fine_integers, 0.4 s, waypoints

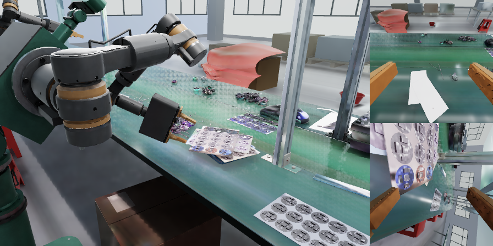R 376 -247 107, 61 -69 -39, 25 -29 92, 71. L 321 495 366, 93 -1 -36, 0 -100 1, 72. Camera -172 -891 479, 59 71 -38, 77 -64 0
37588,-24744,10742,18723,7032,4772,7141,32106,49528,36641,25853,86,17674,7199

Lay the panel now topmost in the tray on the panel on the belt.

36065,-25162,10497,18583,6843,4644,7198,32110,49547,36664,25870,86,17673,7199
